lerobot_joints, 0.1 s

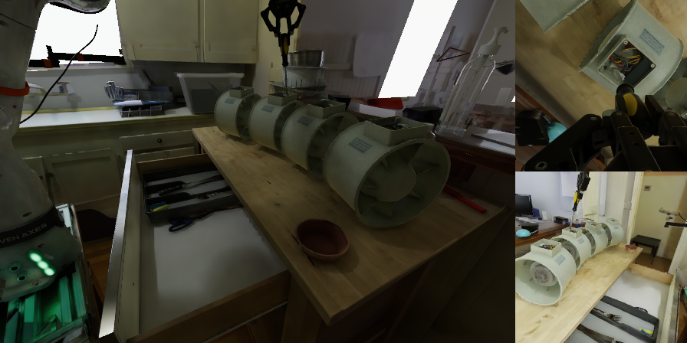R joints -6 27 -1 -49 5 91 -45, 721 -59 390, 25 5 -97, -61 78 -12, 25. Camera 141 -597 321, 60 66 -45, 75 -66 3
{"j1.pos": -5.7, "j2.pos": 26.8, "j3.pos": -0.7, "j4.pos": -49.1, "j5.pos": 4.6, "j6.pos": 90.8, "j7.pos": -45.2, "grip.pos": 28}

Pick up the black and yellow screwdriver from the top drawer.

{"j1.pos": -5.8, "j2.pos": 26.8, "j3.pos": -0.5, "j4.pos": -49.1, "j5.pos": 4.6, "j6.pos": 90.8, "j7.pos": -45.0, "grip.pos": 0}
